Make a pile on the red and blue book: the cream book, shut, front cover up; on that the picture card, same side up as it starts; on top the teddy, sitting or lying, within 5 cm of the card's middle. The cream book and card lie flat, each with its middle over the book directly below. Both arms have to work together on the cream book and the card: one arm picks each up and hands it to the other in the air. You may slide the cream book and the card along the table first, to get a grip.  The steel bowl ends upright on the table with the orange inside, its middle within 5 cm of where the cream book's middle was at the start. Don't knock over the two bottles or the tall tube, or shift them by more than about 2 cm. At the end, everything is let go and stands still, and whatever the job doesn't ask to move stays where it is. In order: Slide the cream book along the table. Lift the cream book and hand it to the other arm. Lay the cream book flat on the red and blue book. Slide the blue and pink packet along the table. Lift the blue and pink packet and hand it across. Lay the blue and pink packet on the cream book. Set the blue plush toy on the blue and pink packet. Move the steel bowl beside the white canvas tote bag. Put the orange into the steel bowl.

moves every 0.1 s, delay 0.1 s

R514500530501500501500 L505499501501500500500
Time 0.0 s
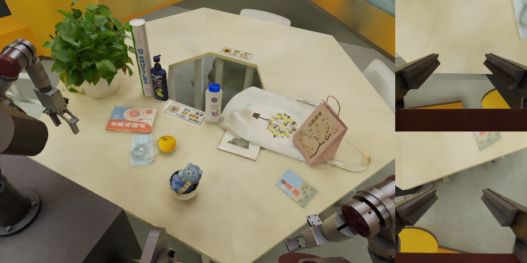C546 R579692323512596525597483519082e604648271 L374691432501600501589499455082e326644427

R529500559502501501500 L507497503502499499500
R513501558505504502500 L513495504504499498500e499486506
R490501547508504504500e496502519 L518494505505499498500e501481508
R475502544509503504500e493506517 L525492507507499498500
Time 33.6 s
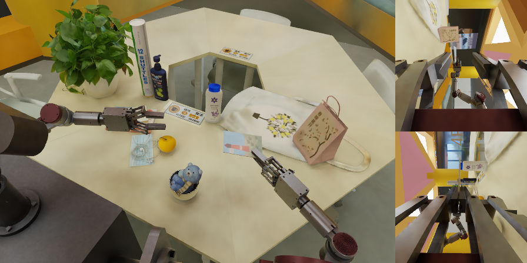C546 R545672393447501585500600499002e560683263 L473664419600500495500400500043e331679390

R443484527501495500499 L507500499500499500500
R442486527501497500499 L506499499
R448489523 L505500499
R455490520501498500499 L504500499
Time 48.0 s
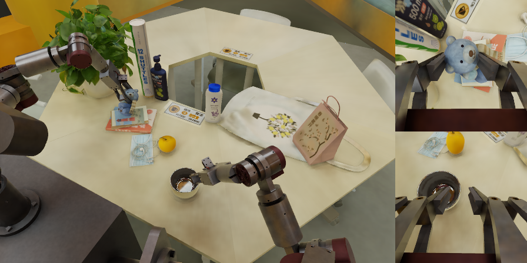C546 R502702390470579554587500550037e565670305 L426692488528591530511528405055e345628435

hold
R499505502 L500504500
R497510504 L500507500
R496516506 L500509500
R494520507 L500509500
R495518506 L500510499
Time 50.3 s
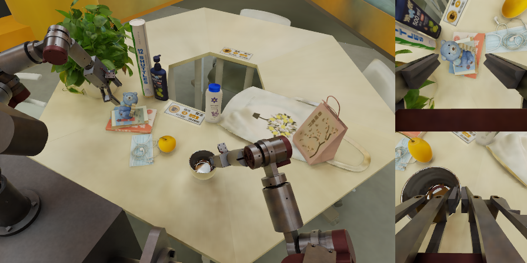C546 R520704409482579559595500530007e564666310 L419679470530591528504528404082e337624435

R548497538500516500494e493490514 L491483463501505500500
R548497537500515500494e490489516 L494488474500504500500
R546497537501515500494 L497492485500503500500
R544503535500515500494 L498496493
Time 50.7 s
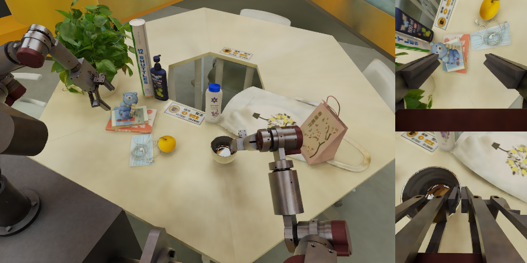C546 R542704425497579561600499506007e563661316 L416673456532591526498528404082e333622435

R541506532500513500494 L500499498
R528510523501508500494
R517516515501505500494
R507515507e489502502
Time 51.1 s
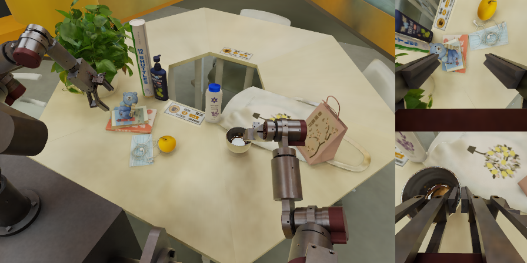C546 R557708437507579561599500490007e561656321 L416672455532591526497528404082e333622435

R501510502e489504500
R498505501
R500502500
hold
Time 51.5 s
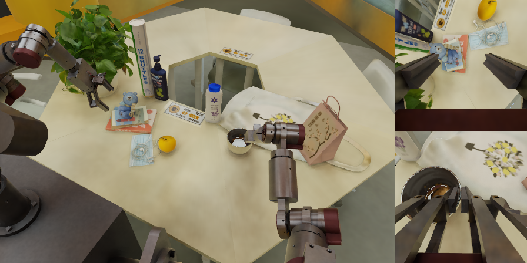C546 R558711438507578562599499489007e558657322 L416672455532591526497528404082e333622435

hold
R500500500500500500524
R500500500500500500524
R500500500500500500518
hold
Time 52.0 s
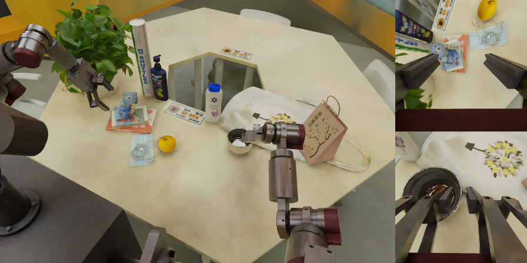C546 R558711438507578562599499489028e558657322 L416672455532591526497528404082e333622435

hold
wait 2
R499493496
R499487492
R495478485
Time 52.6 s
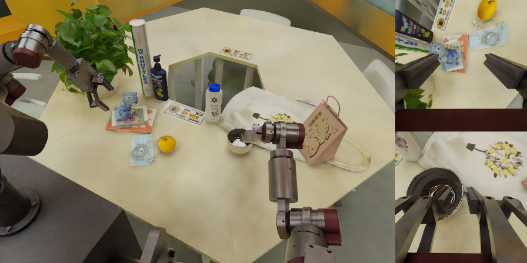C546 R557709437507578562599499489029e558657321 L416672455532591526497528404082e333622435

R492471479500499500500
R471478477500494500514
R451488477501490500514e485516491
R440493478502489500521e478518491
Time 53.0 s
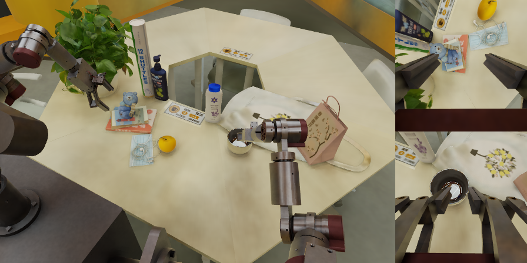C546 R549699429504578563600499495037e559660319 L416672455532591526497528404082e333622435

R436496478501489500514
R435498481502488500518
R434499484504488501512
R434504488507489502515
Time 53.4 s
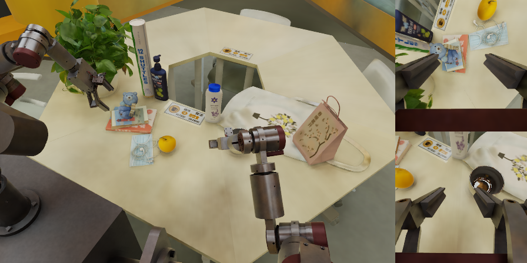C546 R523697421494576565599499511060e551666315 L416672455532591526497528404082e333622435

R434508493509489503510
R434513498512489504511
R435515503514490504507
R443517503512492504508
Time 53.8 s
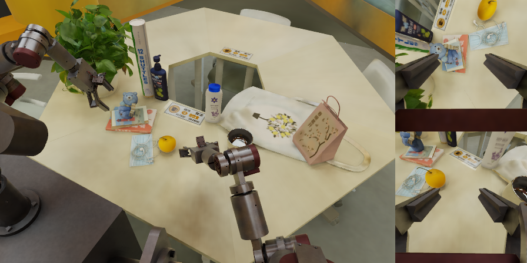C546 R495700420479563574596500527075e543674307 L416672455532591526497528404082e333622435

R450515503512493504505
R466511501508495503505
R478508500504497502500
R489502501
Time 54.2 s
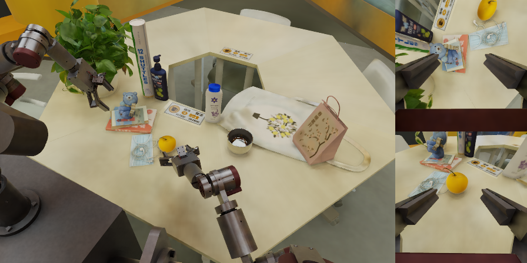C546 R477705421469551580593500536081e539679299 L416672455532591526497528404082e333622435

R497500500
hold
hold
R497504505
R495507510
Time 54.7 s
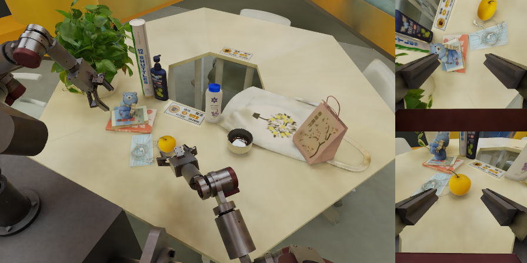C546 R475706421468550581593500536081e538679299 L416672455532591526497528404082e333622435

R492511518
R489515525
R487515528
R487516528
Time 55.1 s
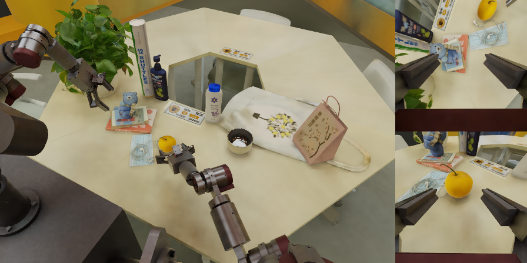C546 R472713430469550581593500536081e535676304 L416672455532591526497528404082e333622435

R489511521
R492505515
R495501508501499500467
R498500502500500500467
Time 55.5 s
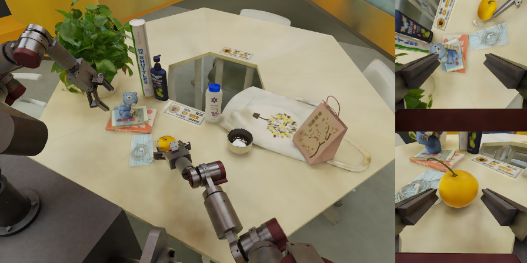C546 R468717437468550581593500537077e530672311 L416672455532591526497528404082e333622435

R500499500500500500476
R500500500500500500484
R500501500500500500484
R500500500500500500484
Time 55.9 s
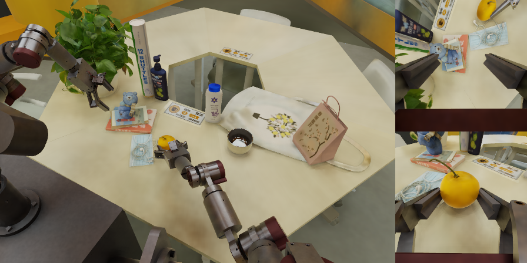C546 R468717438468550581593500537065e530671311 L416672455532591526497528404082e333622435

R502492501
R502485501
R505471501
R508459501
R528461502498504499490e518493510
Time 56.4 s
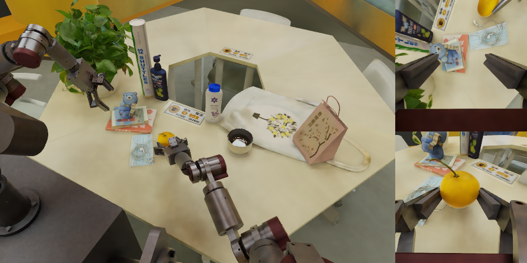C546 R468709437468551580593500537065e532671312 L416672455532591526497528404082e333622435

R547468502495507499490e523491511
R560483503493508498490
R565494504492510498490
R567498503492511498490
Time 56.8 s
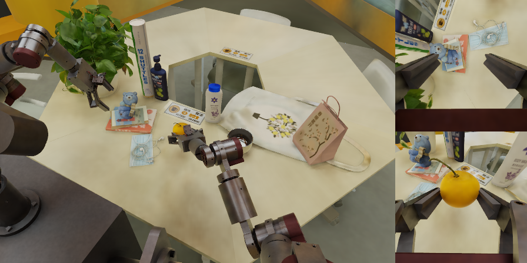C546 R488699438477558578596501528065e540667316 L416672455532591526497528404082e333622435

R566497503492510498490
R567498503492510498490
R566497503492511499490e512488508
R566498502492511498490e510486509
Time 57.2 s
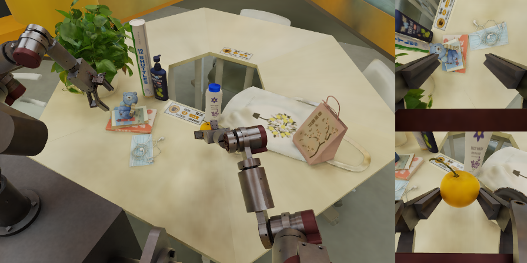C546 R516698438490568573599501512065e548662319 L416672455532591526497528404082e333622435

R564498502492510499490
R554502503494509499490
R545508502495508499490
R523516501497503499490
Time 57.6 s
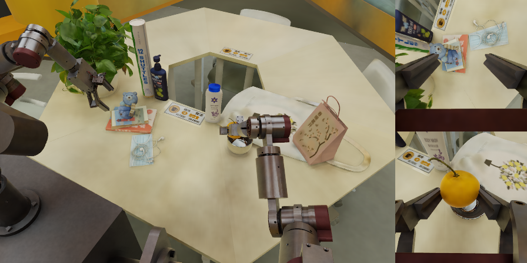C546 R541699439502575566600500498065e553657323 L416672455532591526497528404082e333622435

R507521501e493507496
R501518500e490509495
R499514499
R499507500
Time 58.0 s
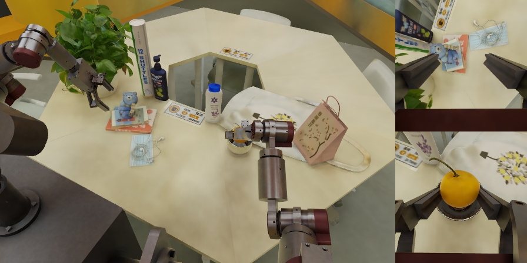C546 R546707439503577564600499496065e552658322 L416672455532591526497528404082e333622435

R499502500
hold
hold
hold
R500500500500500500514
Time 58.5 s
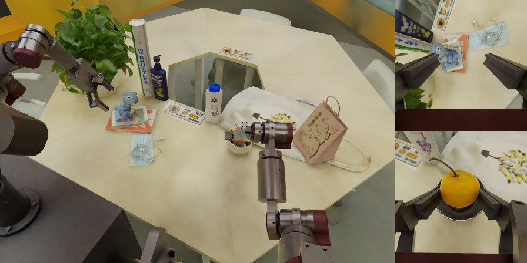C546 R545707439503577564600499496065e552659322 L416672455532591526497528404082e333622435

R500500500500500500512
R500500500500500500509
hold
hold
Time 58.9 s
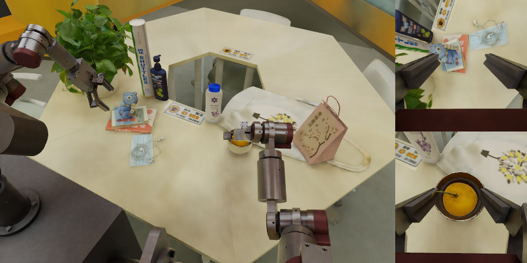C546 R545707439503576564600499496076e552659322 L416672455532591526497528404082e333622435

hold
R500494498
R500488496
R500481493
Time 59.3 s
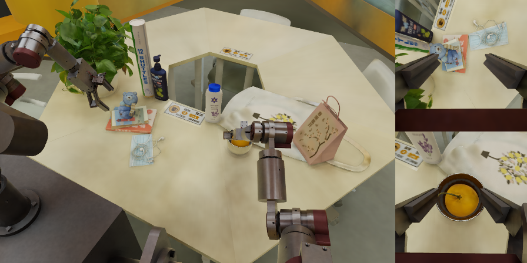C546 R545706439503576564600499497076e552659322 L416672455532591526497528404082e333622435

R500476490
R501475476
R501476462e503515486
R501477454e503517483
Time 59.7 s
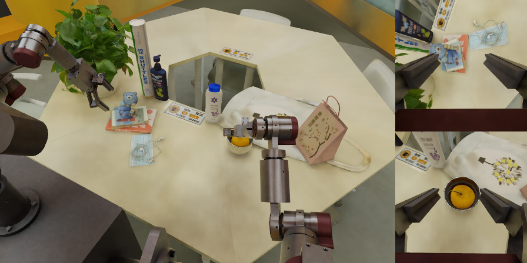C546 R544695431503576565600499497076e554660320 L416672455532591526497528404082e333622435

R500479449
R501482456
R502485463
R502489475
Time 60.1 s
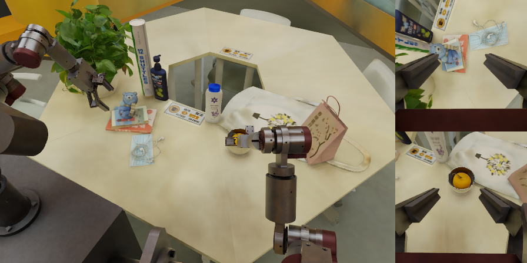C546 R544686412503576565600499497076e556665314 L416672455532591526497528404082e333622435

R502493484
R501497493
R501500498
hold
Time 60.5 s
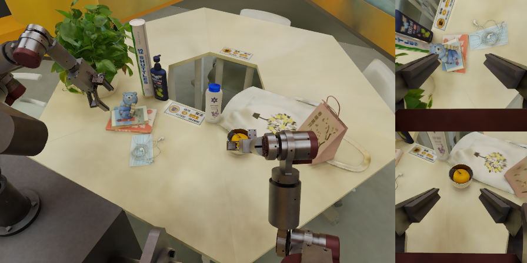C546 R544683406503576565600499497076e557665313 L416672455532591526497528404082e333622435

hold
hold
hold
hold
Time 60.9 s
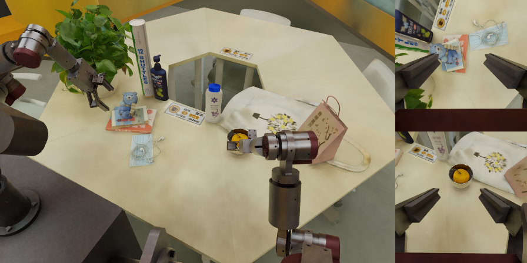C546 R544683406503576565600499497076e557665313 L416672455532591526497528404082e333622435

hold
hold
hold
hold
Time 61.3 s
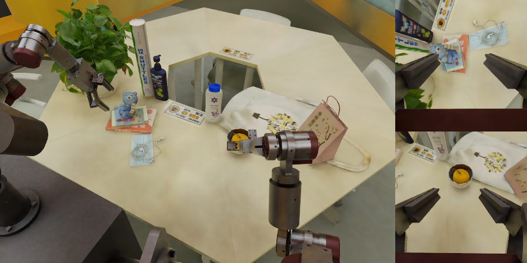C546 R544683406503576565600499496076e557665313 L416672455532591526497528404082e333622435

hold
hold
hold
hold
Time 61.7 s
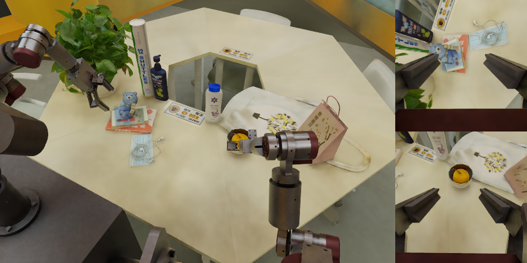C546 R544683406503576565600499496076e557665313 L416672455532591526497528404082e333622435

done
